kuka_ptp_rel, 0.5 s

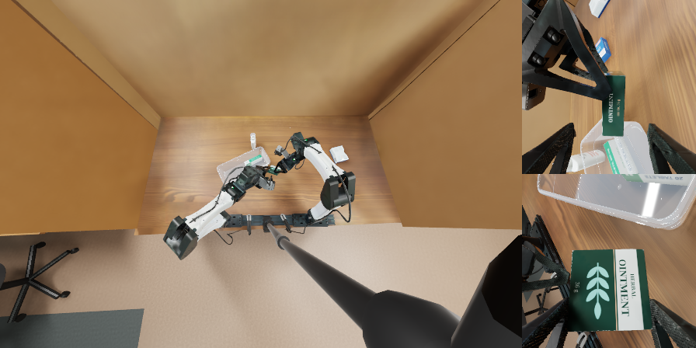R joints 16 100 77 -69 -40 -29, 267 -62 156, -21 62 -76, 63 -51 -59, 64. L joints -42 62 33 -1 10 69, 241 2 174, 52 -68 -52, -64 9 -76, 62. Camera -19 43 922, 32 -1 -95, -1 -100 0

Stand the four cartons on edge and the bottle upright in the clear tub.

R: GRIP(52.9)
L: PTP_REL {A1 -1.47, A2 10.53, A3 3.67, A4 9.05, A5 -1.41, A6 -0.76}
L: GRIP(42.6)
